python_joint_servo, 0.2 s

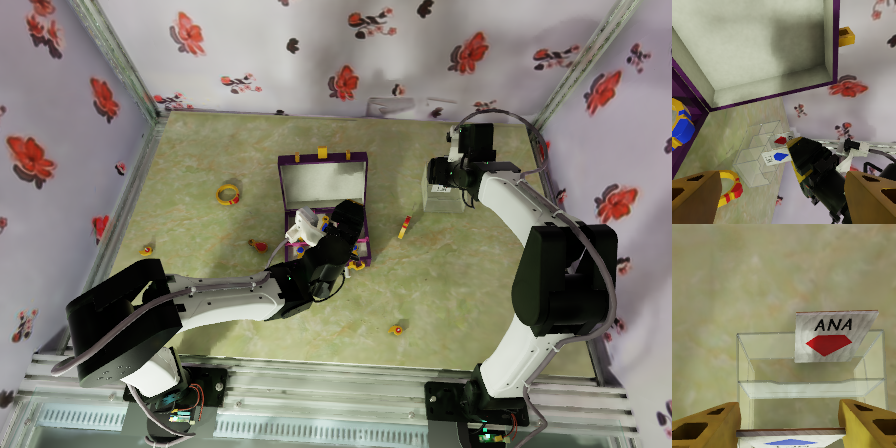R joints 5 110 79 -19 2 3, 504 -266 101, 64 2 -77, 2 -100 0, 47. L joints -59 100 49 34 -38 -95, 331 -34 158, 92 -31 -24, 20 -17 97, 63. Camera -21 -15 784, 47 2 -88, 6 -100 1
right.servo_j([0.092, 1.924, 1.384, -0.332, 0.040, 0.057])
right.gripper.move(0.047)
left.servo_j([-1.036, 1.740, 0.855, 0.589, -0.660, -1.657])
left.gripper.move(0.063)

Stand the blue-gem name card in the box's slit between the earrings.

right.servo_j([0.095, 1.852, 1.431, -0.435, 0.043, 0.073])
right.gripper.move(0.042)
left.servo_j([-1.037, 1.741, 0.862, 0.580, -0.658, -1.657])
left.gripper.move(0.064)
